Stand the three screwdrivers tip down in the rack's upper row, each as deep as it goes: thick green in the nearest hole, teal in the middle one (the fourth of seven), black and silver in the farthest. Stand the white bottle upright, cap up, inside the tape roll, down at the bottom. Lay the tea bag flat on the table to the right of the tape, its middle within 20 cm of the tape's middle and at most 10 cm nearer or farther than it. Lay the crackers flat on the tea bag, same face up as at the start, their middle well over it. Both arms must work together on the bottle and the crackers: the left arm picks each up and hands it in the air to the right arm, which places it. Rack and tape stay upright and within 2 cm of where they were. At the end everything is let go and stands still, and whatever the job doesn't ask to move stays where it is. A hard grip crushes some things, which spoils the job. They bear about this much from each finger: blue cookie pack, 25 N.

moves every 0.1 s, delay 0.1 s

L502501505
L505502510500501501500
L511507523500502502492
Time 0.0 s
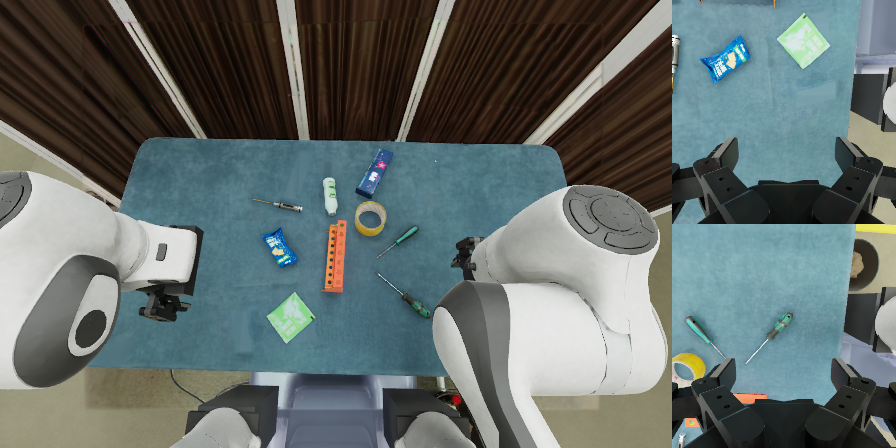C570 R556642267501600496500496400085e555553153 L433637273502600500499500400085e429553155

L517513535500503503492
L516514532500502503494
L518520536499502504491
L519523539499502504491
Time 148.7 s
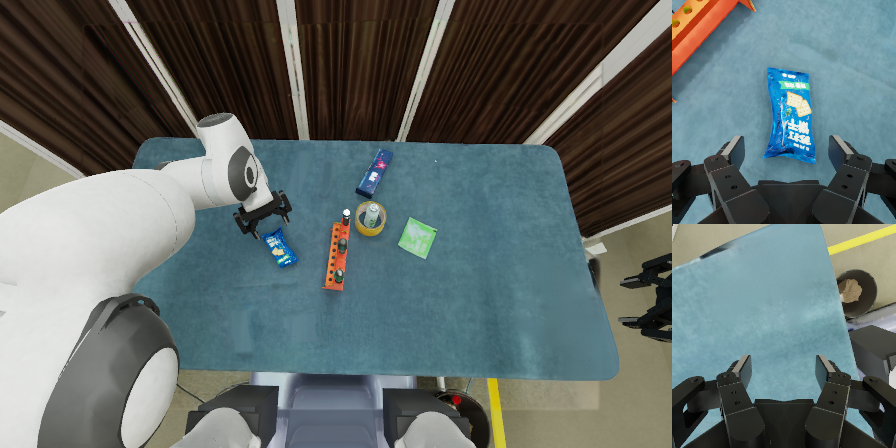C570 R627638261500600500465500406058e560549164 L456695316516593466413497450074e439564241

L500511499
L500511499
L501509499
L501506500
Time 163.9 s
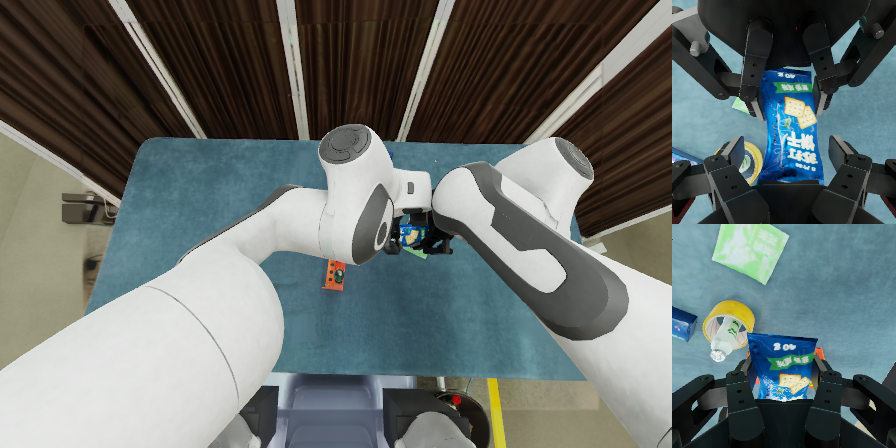C570 R543662301461592499500499400047e559546198 L533657303538593498491501400074e448551215

R519524512500511499500 L486471495
R524534517501515499500 L490483495
R524541519501517500500 L493492495497500501500
R522543518501517500500 L495497495497500501500
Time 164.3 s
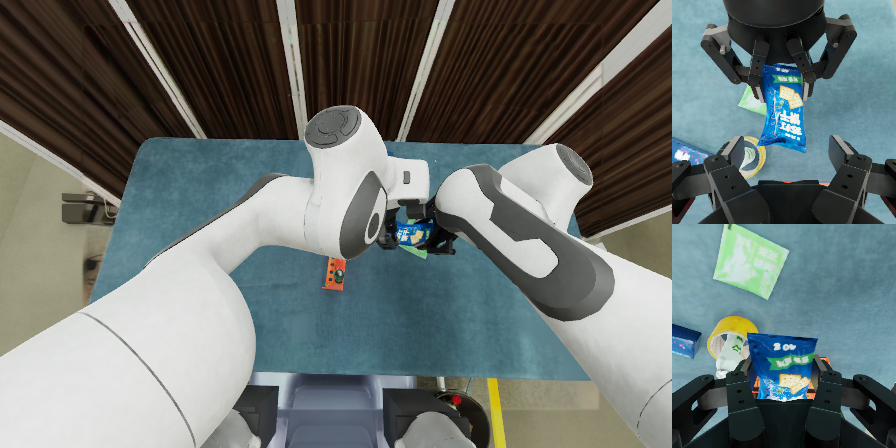C570 R548668303462592502492498400047e559547202 L530649303538592498491502400074e445550211

R522544518502517500500 L496499495497500502500
R522544518502516500500 L496499496497500501500
R523544519503516500500 L496499496497500501500
R525544519503516500500 L497498497
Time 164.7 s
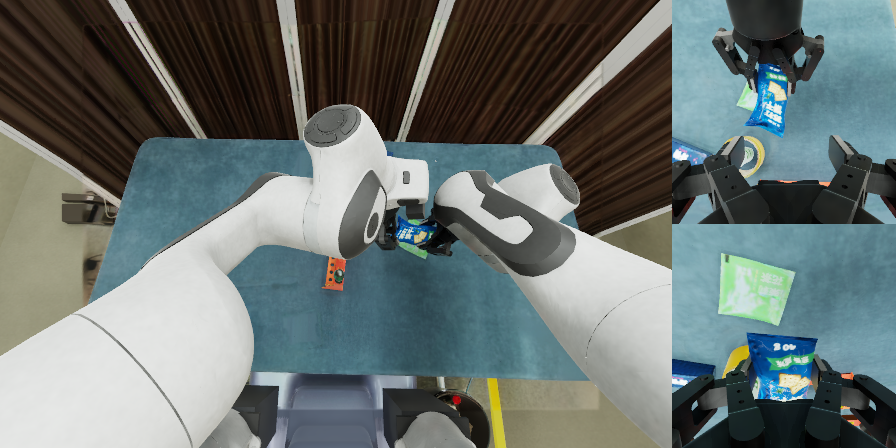C570 R553681306462592507477498403047e557549212 L530649303538592497490501400074e445549211

R527544521503516500500 L498497498
R524536521502513499500 L500497499
R520534521502510499500 L501497499
R515530521503508499500 L502499500
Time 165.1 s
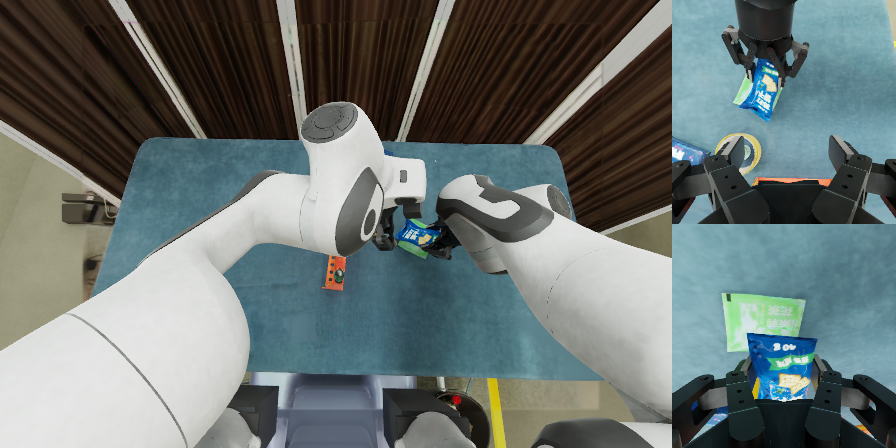C570 R560693308463592512464497407047e555553222 L529649302538593496490500400074e445549211

R511527519503507499500
R508524516503505499500
R506521513503503499500
R505518512503503499500
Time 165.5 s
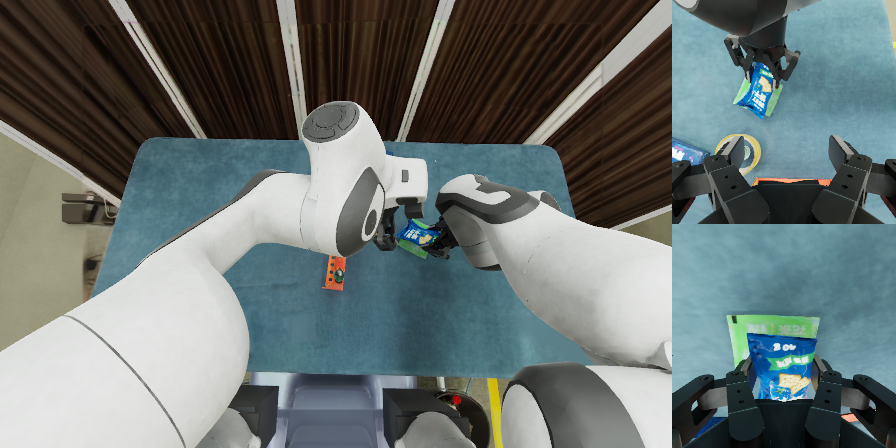C570 R562700311463592513459497409047e555557230 L529648302537593496490499400074e445549211

R505515511503502499500
R505510511503502499500
R505509511503502498500
R505509511503503498500
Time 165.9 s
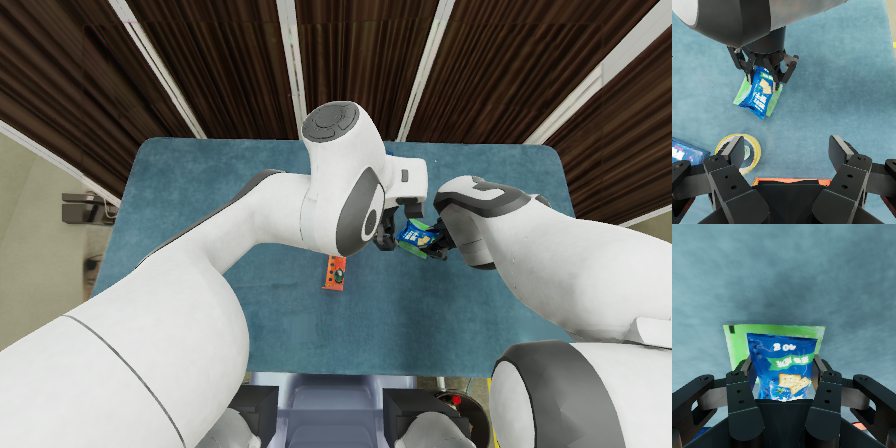C570 R562705311463592513459497409047e554560233 L529648302537593496490499400074e445549211

R504510510503503498500
R504509509503502499500
R504508509503502499500
R505506509503502499500
